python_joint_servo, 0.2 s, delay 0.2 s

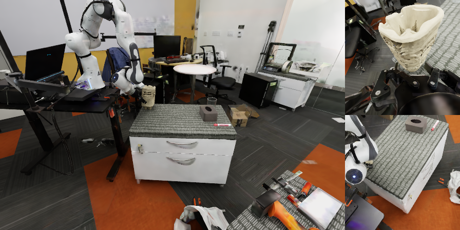R joints -11 41 5 -144 113 138 11, 358 93 94, 29 64 -71, 74 -62 -26, 88. Camera 817 -1062 598, -15 87 -47, 99 17 0
arm.servo_j([-0.190, 0.710, 0.079, -2.509, 1.980, 2.410, 0.195])
arm.gripper.move(0.088)

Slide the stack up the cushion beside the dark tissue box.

arm.servo_j([-0.172, 0.743, 0.067, -2.500, 2.039, 2.440, 0.137])
